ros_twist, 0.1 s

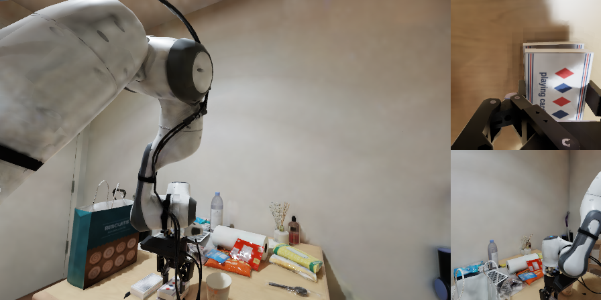R 506 94 35, 0 0 -100, 1 100 0, 65. Camera -32 -297 450, 92 38 8, 38 -93 3

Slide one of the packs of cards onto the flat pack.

twist: {linear: {x: -0.005, y: -0.003, z: -0.001}, angular: {x: 0.00, y: 0.00, z: 0.00}}
gripper: {position: 0.025}
